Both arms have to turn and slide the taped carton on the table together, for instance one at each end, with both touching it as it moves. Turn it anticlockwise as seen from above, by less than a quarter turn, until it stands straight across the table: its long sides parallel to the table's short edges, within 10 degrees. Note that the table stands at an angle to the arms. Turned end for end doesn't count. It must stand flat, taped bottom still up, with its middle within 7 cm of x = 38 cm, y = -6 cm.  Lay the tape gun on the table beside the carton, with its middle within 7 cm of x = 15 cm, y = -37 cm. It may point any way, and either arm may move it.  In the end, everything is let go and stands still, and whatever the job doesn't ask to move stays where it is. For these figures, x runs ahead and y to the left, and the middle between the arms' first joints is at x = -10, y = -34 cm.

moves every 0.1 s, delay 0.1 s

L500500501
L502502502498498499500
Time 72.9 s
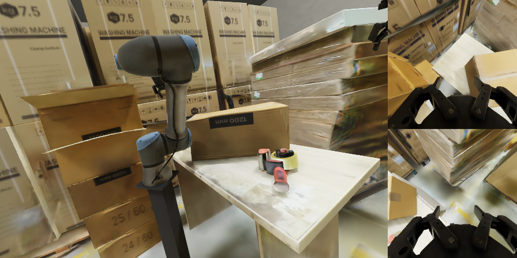C511 R709489419516588544592502461088 L458491520518589543593498464088

L504504505496495497500
L507506507494492496500
L509507510492491495500
L511509512490489495500
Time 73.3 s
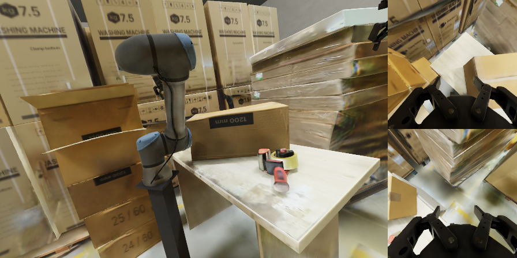C511 R709489419516588544592502461088 L460493522519591538596492472088

L514512514488487495500
L517515515488485496500
L520517517487484497500
L523519518487483498500
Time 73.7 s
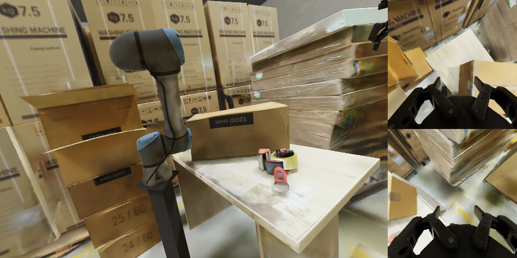C511 R709489419516588544592502461088 L466498528518595527598483492088

L526521518487482499500
L528523517487481500500
L529523516488481501500
L531524515489482503500
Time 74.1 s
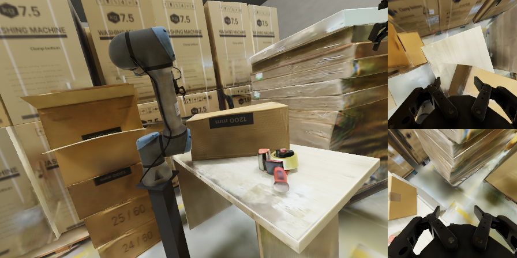C511 R709489419516588544592502461088 L476507534514598514597484518088

L532525513490483504500
L532525512491484505500
L530524510493485504500
L529522508494486505500
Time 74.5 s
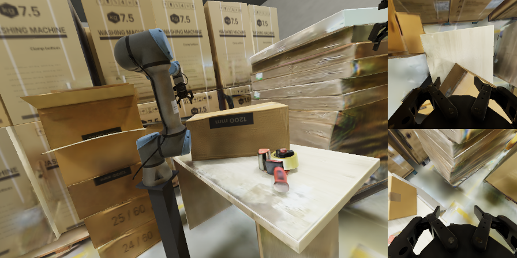C511 R709489419516588544592502461088 L487516538506600504591493540088

L525520507496488505500
L521516505497491504500
L516512503498493503500
L510507502499496502500
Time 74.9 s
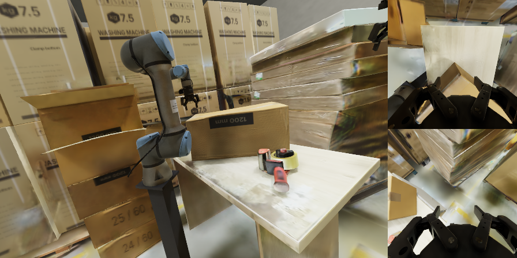C511 R709489419516588544592502461088 L495523540501600500586499552088

L505503501
hold
hold
hold
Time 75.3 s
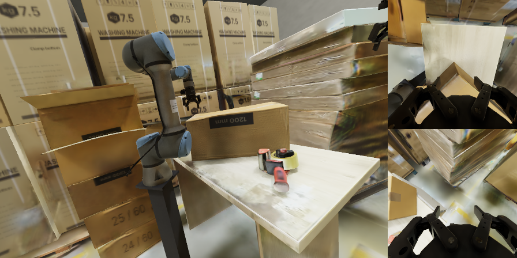C511 R709489419516588544592502461088 L497523540500600500585500553088

hold
R494502505499498500500
R478509519496492501500
R453518538491483501500
R427527552487475501500
R403535555484469501500
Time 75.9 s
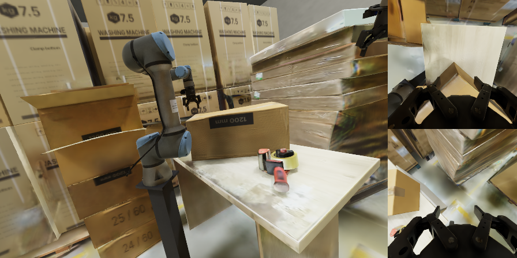C511 R695495430508592538598500478088 L497523540500600500585500553088

R384542549482465500500
R371545537482464498500
R368546521482464497500
R374545505483467496500
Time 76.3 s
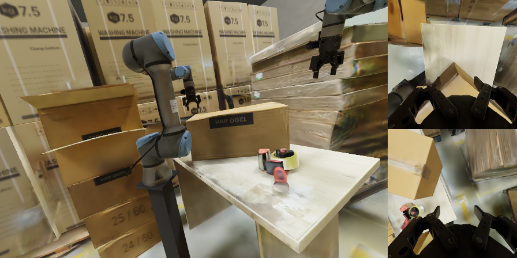C511 R650511445497599517597499523088 L497523540500600500585500553088

R390541492485471496500
R415532486489478496500
R447520488494486497500
R477509494497494498500
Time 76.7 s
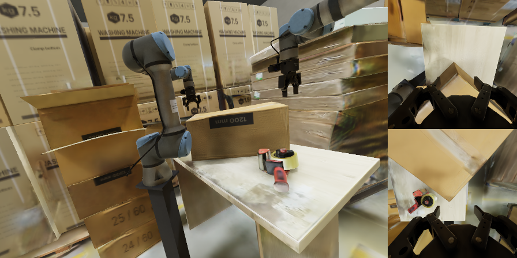C511 R617523442500600500586500551088 L497523540500600500585500553088

R494502499
hold
hold
hold
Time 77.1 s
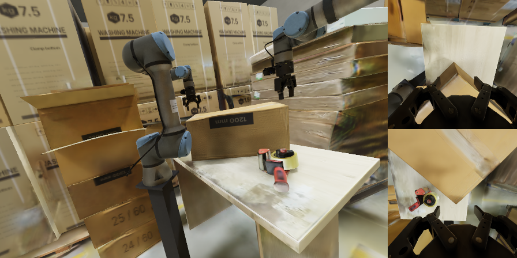C511 R615524441500600500585500553088 L497523540500600500585500553088

hold
R500506500 L499506500
R499512501 L499512500
R499517501 L499517499
R499516502 L499517499
R499516501 L499517498
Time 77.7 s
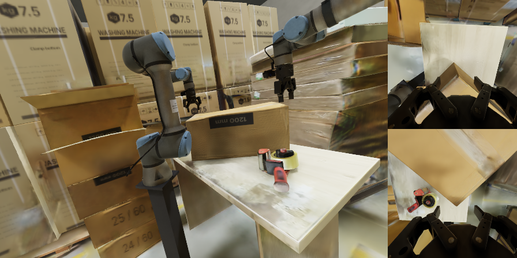C511 R615529442500600500585500553088 L497528540500600500585500553088

R499516502500499500500 L499517498
R499517502 L499517498
R499517502 L499517498
R499517502 L499517498499499500500
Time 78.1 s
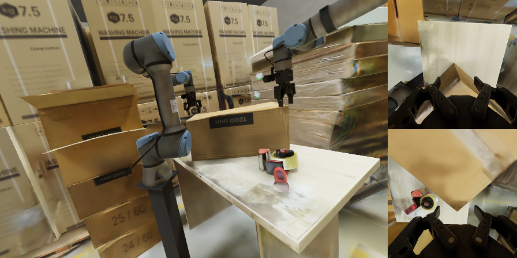C511 R614534442500600500585500553088 L496534540500600500585500553088

R499516502 L499516498
R497514506 L502514495
R495511509 L505512491
R494509510 L506509489
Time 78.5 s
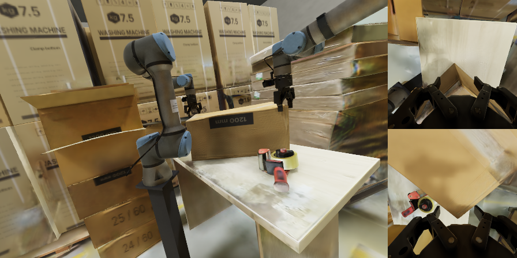C511 R613540444501600500585500553088 L497539538500600499584501553088

R494505510 L506505489
R494502509 L505502490
R496500511500499500500 L500500493500499500500
R498500512500497500500 L494500496500498500500
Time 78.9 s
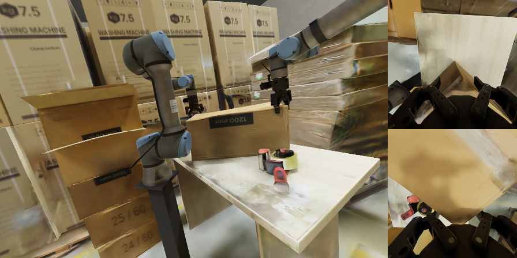C511 R611541448500600500584500554088 L499540535500600499584501554088

R499500514500496500500 L489500498500496500500
R499500515501496500500 L487500498500496500500
R498500517501496501500 L486500498500495500500
R499500517501496501500 L486500498500496500500
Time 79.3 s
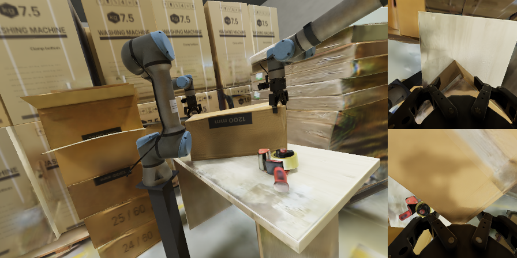C511 R611541453500600500582500558088 L495540534500600500582501558088

R498500517500496500500 L487500498500496500500
R498500516500496500500 L487500498500496500500
R498500516500496500500 L487500498500496500500
R499500516500496500500 L487500497500496500500
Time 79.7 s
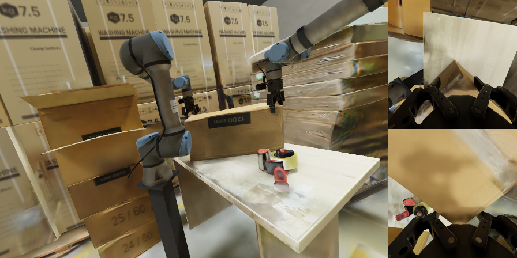C511 R611541459500600500578500562088 L490540534500600500579501562088

R498499516500496500500 L488500497500496500500
R499500516500496500500 L488500497500495500500
R499500516500496500500 L487500497500495500500
R498500516500496500500 L488500497500496500500
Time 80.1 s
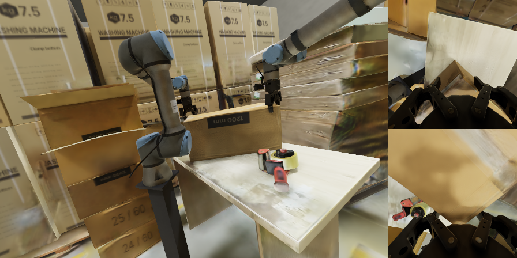C511 R610541464500600500575500566088 L486540533500600500575500566088

R498500516500496500500 L488500496500496500500
R498500516500496500500 L489500496500496500500
R498500516500496500500 L488500496500495500500
R498500516500496500500 L489501497500496500500
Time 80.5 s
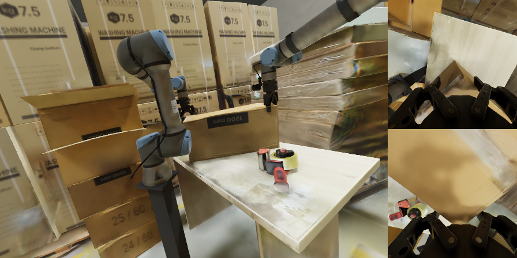C511 R609541470500600500572500570088 L482540533500600500572500570088

R498500516500496500500 L489501496500496500500
R498500516500496500500 L489500496500496500500
R498500516500496500500 L489500496500496500500
R498500515500496500500 L490500496500496500500
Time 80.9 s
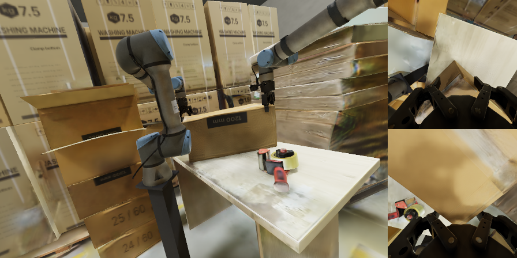C511 R609541476500600500568500573088 L478540532500600500568500573088

R498500515500496500500 L490500495500496500500
R498501516500496500500 L490500495500495500500
R497501517500496500500 L490500495499495499500
R497501516500496500500 L490501496499496499500
